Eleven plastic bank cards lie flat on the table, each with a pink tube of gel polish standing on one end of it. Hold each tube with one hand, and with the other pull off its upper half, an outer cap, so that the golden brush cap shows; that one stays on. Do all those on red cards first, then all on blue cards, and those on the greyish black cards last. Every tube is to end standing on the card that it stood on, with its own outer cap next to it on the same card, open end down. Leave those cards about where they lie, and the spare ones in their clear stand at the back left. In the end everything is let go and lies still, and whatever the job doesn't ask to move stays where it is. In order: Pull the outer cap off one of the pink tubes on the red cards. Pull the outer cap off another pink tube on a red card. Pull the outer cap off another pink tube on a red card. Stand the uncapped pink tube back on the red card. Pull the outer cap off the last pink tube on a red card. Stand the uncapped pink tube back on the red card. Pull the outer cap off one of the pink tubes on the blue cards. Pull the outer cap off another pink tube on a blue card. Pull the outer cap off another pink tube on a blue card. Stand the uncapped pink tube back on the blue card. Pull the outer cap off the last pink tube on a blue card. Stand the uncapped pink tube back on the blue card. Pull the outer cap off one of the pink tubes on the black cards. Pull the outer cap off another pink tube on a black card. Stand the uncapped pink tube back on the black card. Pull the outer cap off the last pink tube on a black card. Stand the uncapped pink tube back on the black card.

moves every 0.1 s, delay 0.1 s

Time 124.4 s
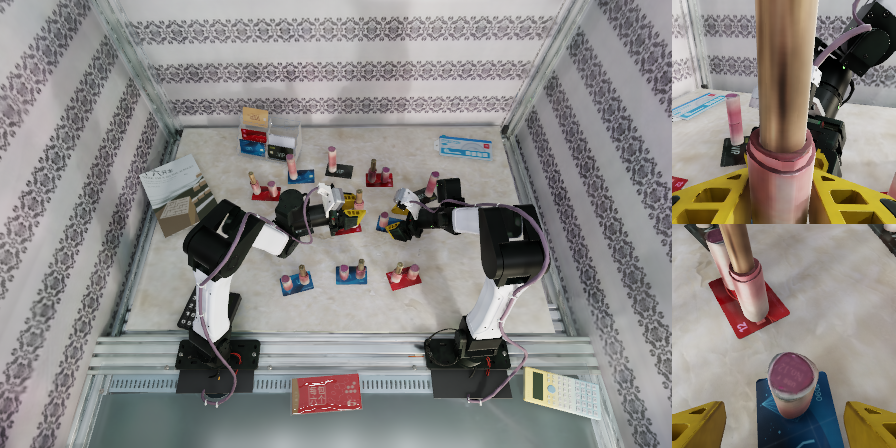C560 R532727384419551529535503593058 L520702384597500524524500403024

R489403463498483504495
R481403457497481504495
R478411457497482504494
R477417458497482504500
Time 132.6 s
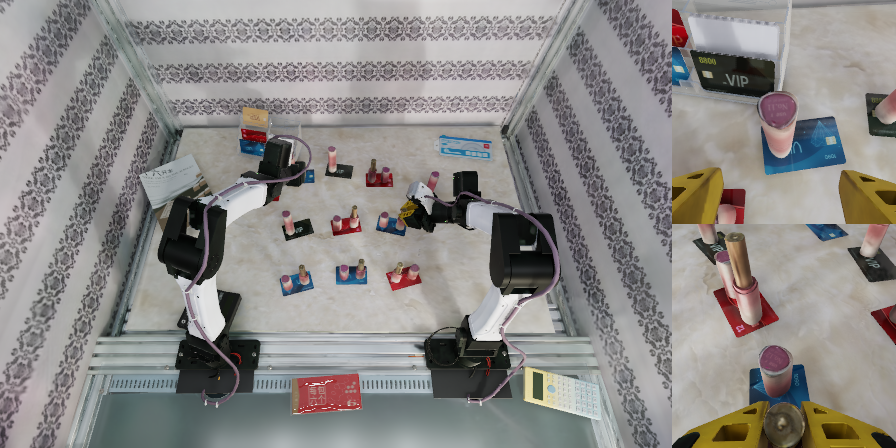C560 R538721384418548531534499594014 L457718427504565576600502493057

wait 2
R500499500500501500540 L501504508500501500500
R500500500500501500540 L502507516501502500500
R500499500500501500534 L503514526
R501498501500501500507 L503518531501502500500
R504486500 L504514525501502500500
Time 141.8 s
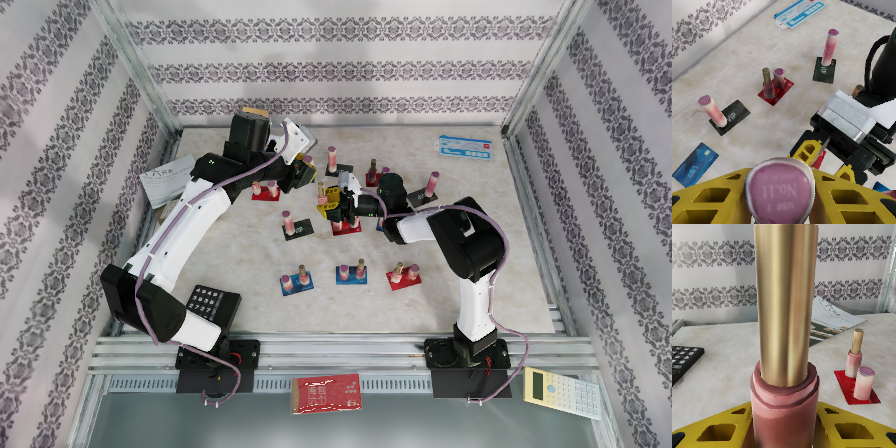C560 R482698379401501511511502599024 L483671392560559553564504423024

R502503494503498503490 L473544569500463500490
R502498495503498502490 L476549570500463499490
R502497495503498502490 L478548568501464499490
R502498494 L480539568504464497490
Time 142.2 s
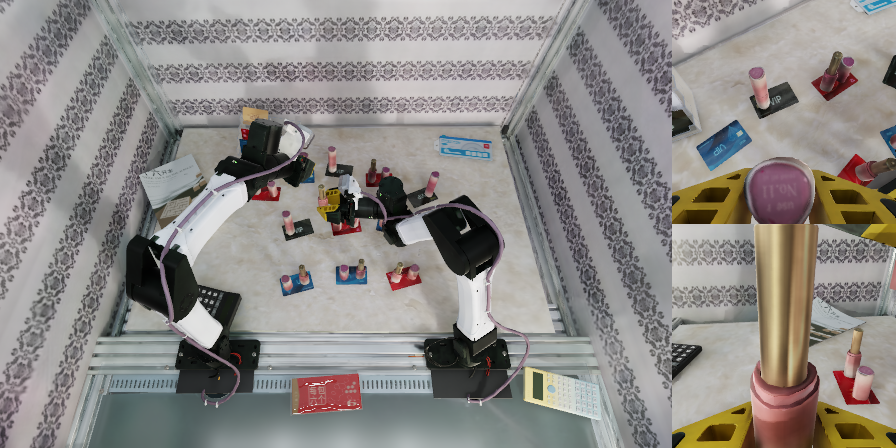C560 R482700378401500511511500599024 L477689409540564565584502446024

R502498494 L483532569506465496490
R502499495 L485534566507466497490
R501499497 L487534566509467497490
R501499498 L491537558509472497490
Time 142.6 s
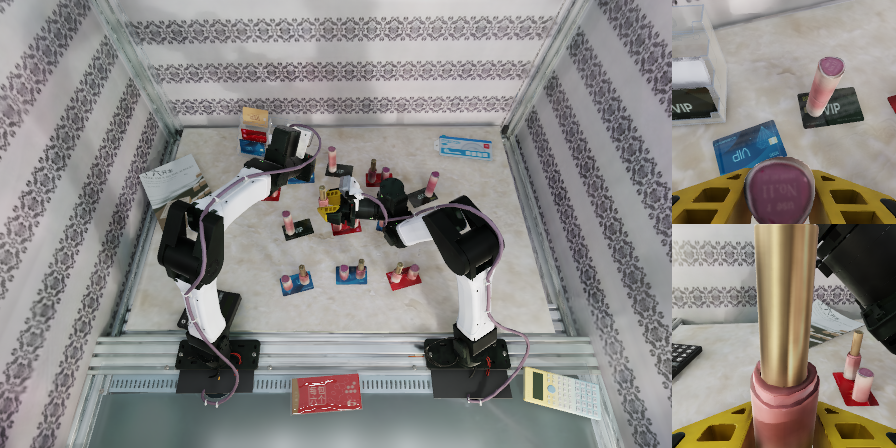C560 R482700378401498511511499599024 L471710427518567572596502474024

R501500498 L495543551508478497490
L498544533506487498490
L499542519505493499490
L498522509504496500490
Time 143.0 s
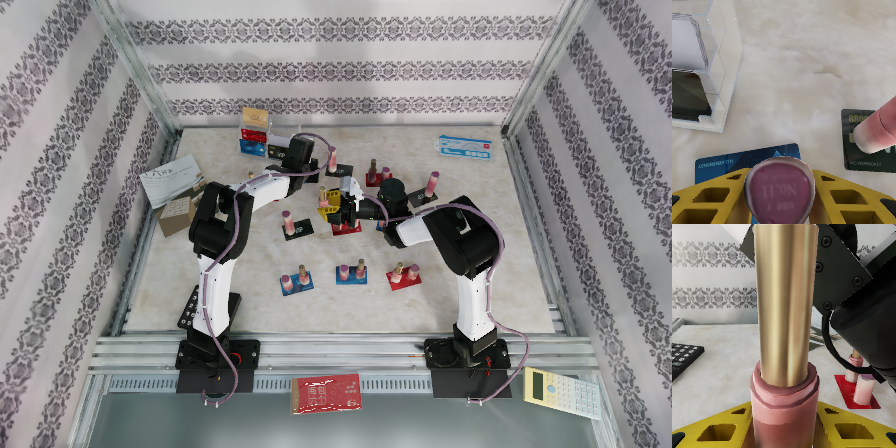C560 R482699377401498510510498599024 L470731437506567574600501490024

L497509504503497501490
L496501503502497501490
L496500503502497502490
L495501502501497502490
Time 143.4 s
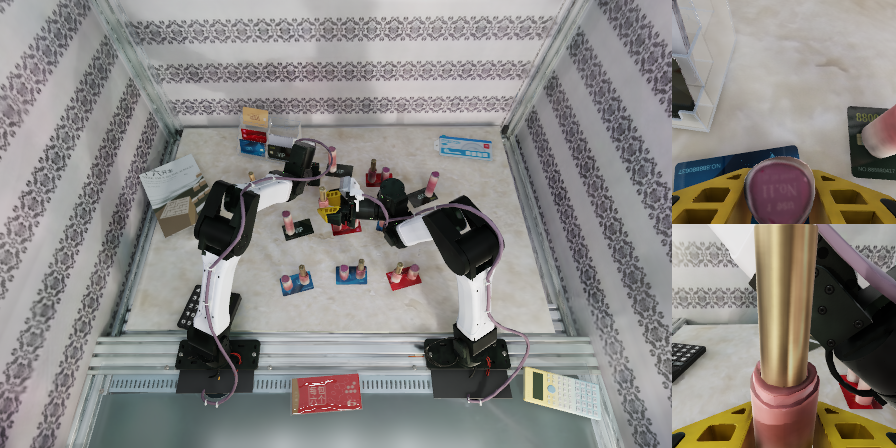C560 R482699377400498509509498600024 L471734438507566575600500491024

L495501502501497502490
L495502502501497502490
L495502502501497502490
L495508502501497502490
L496514502
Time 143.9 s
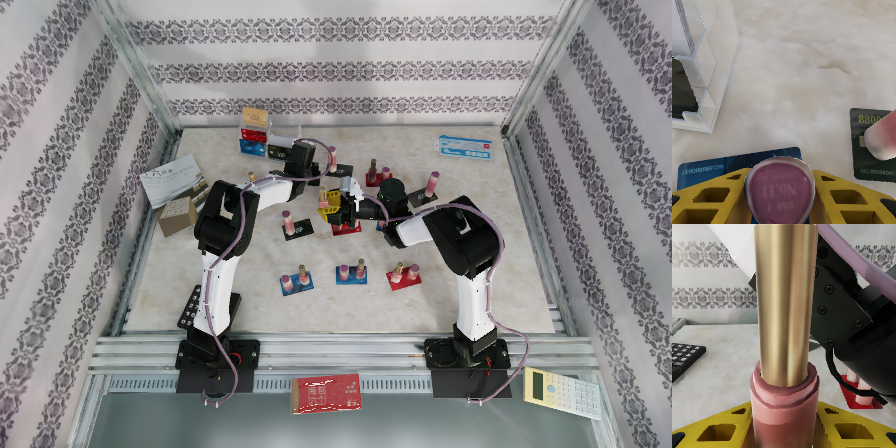C560 R482699377400498509509498600024 L470734439505565576600501492024

L497514501
L498511499
L498506498
L499502499
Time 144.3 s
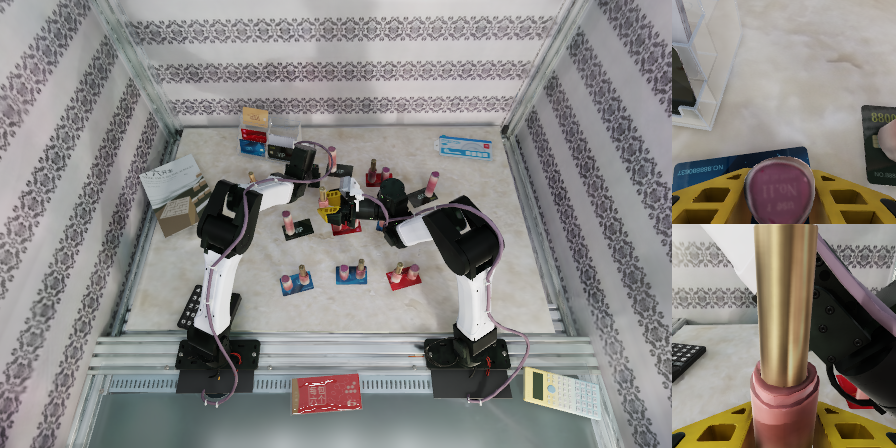C560 R482699377400498509509498600024 L469737439504565576600502493024

L499503499
L499503498
L499503498
L499503499
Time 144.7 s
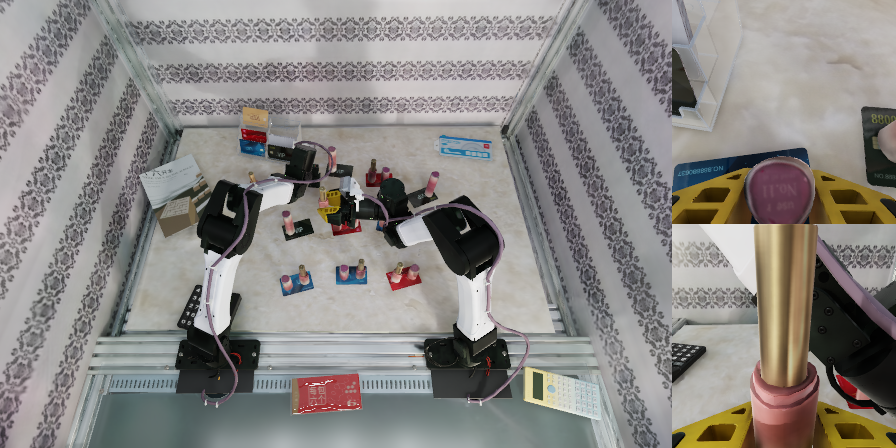C560 R482699377400498509509498600024 L469737439504565576600502493024

hold
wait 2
L500500500500500500534
L500501500500500500534
L499492495499500500528
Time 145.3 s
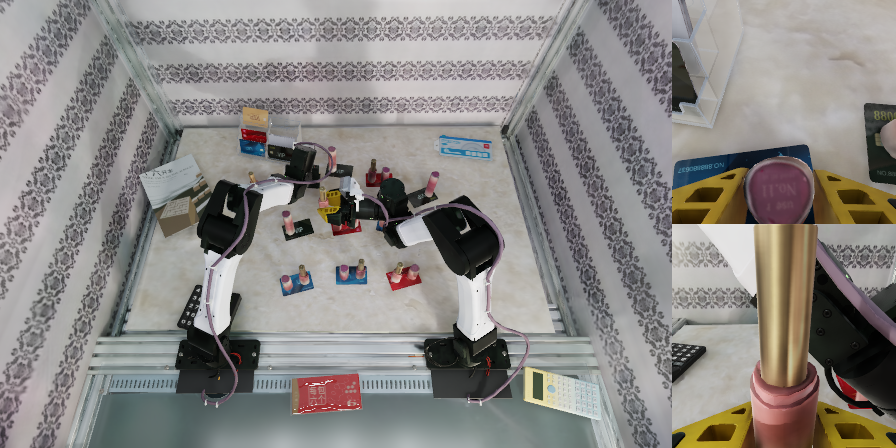C560 R482699377400498509509498600024 L469738439503565576600502494042

L498484491497500501500
L499466485497502501500
L500446480497503501500
L500427466498512500500
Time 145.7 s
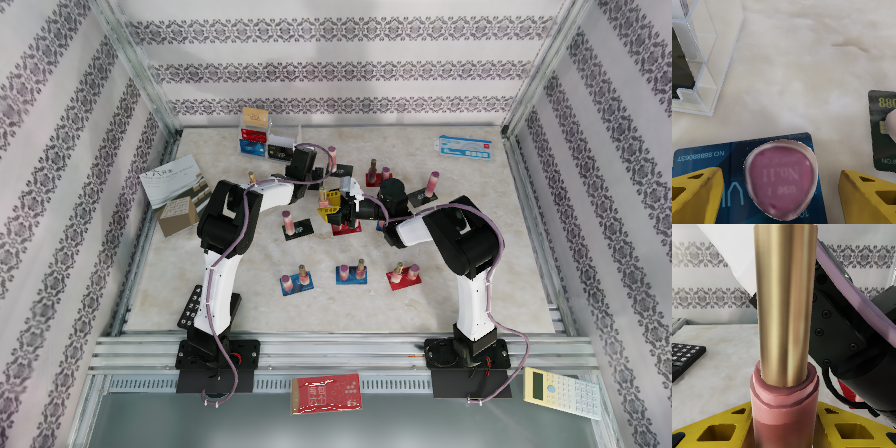C560 R482699377400498509509498600024 L469739436502568573600504493057

L500414454499521498500
L499416440498529498500
L499426433497534498500
L497440427496535499500
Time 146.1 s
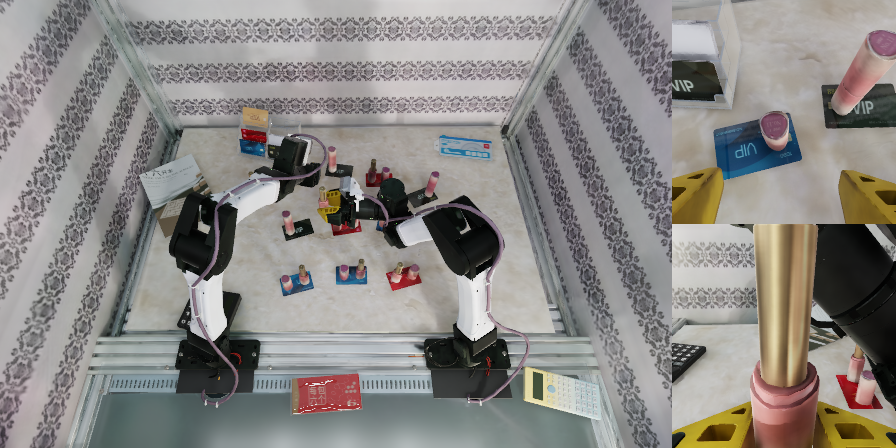C560 R482699377400498509509498600024 L469716425514568572598502479057

L496449423495536500500
L498453418496537500495
L501452416497538499495
L502447415499538498495
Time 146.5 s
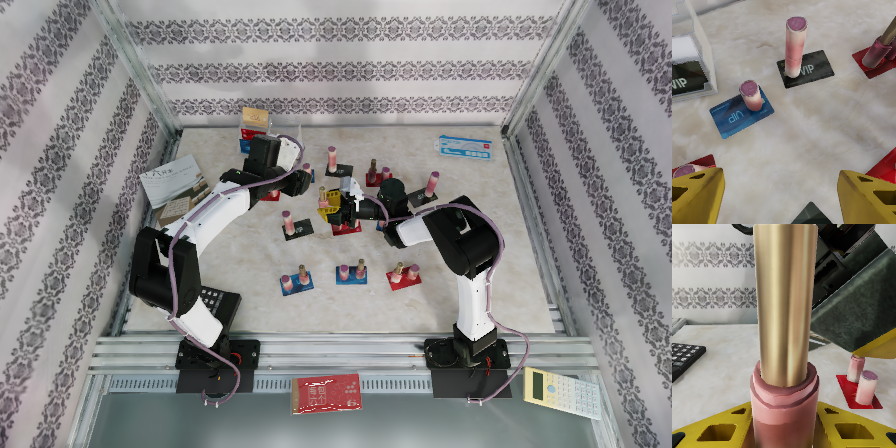C560 R482699377400498509509498600024 L468700406534569564588501452054

L504441416501537497500
L506446421502535496500
L508448426503533496500
L516455442505529495500
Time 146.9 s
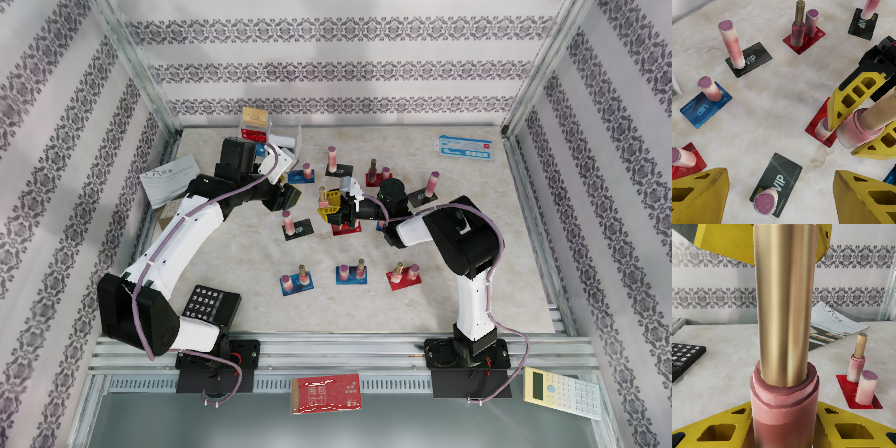C560 R482699377400498509509498600024 L470686387552568552570501429051

L523461454506525495500
L529486480504515497500
L533505502503507498500
L526509506501505498500
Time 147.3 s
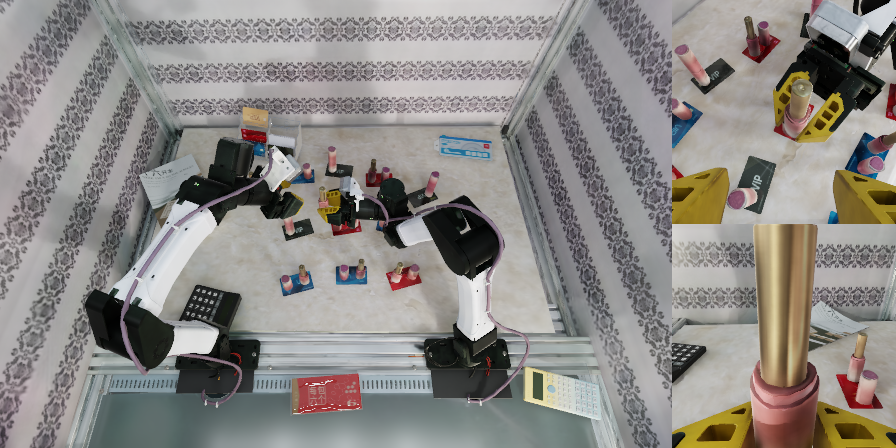C560 R482699377400498509509498600024 L477681378561566544557502418051

L516510506499502499500
L506502499
L503492496502502497500
L502491495502502497500
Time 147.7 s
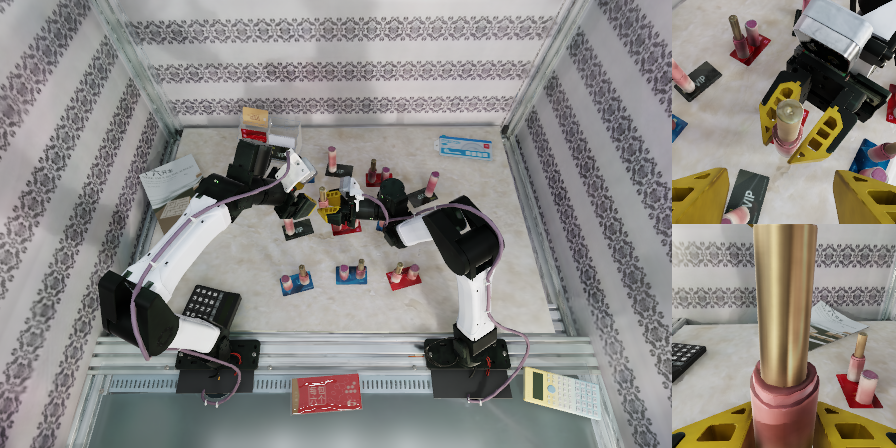C560 R482700377400498509509498600024 L482686381561567542555502416051

L501492494501502497500
L500492494501502498500
L500493494
L500493494
L500493494
L500493494
L501493494
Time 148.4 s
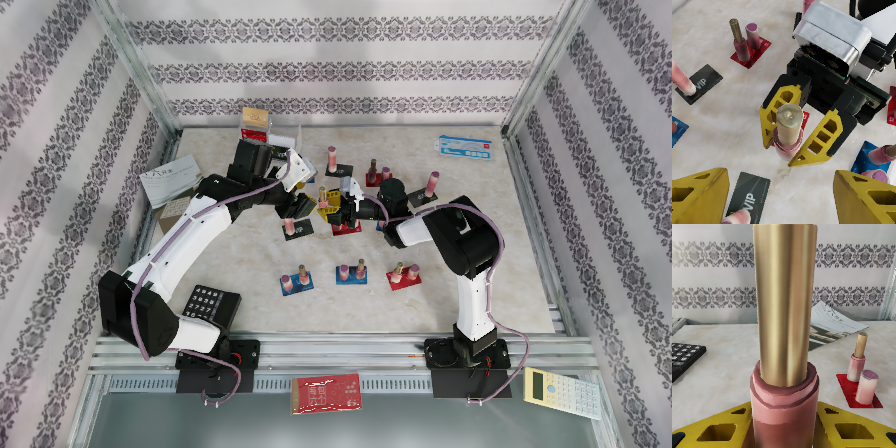C560 R482700377400498509509498600024 L483685381562566542555502416051

L501495495
L500498496
L500501498
L500502499
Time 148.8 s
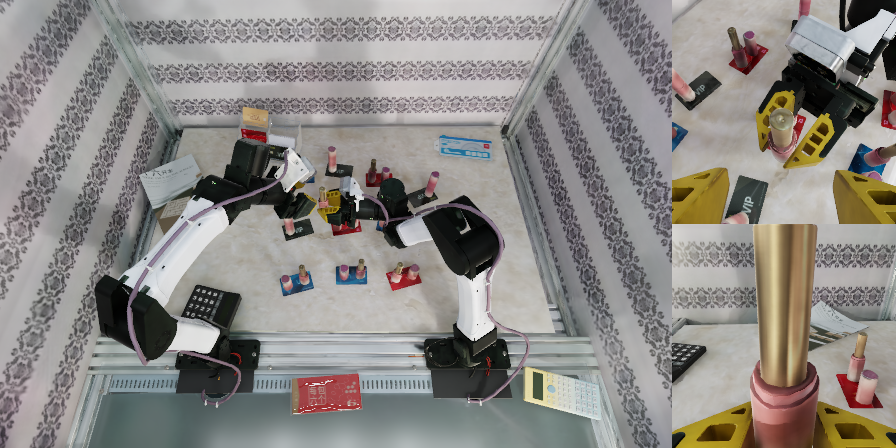C560 R482700377400498509509498600024 L483683380564565542554502416051

L500502499
L499502499
L499502499
hold
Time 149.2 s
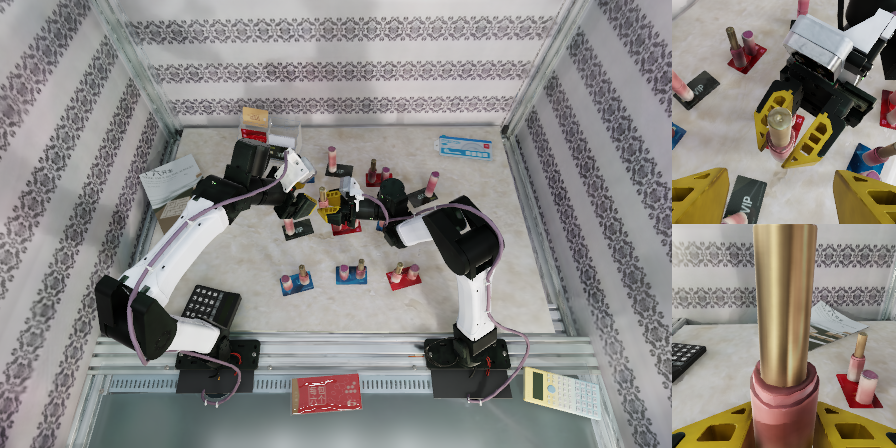C560 R482700377400498509509498600024 L483683379564565542553502416051

hold
hold
L506505507501499500500
L512509513501498499500
L521516520502498499500
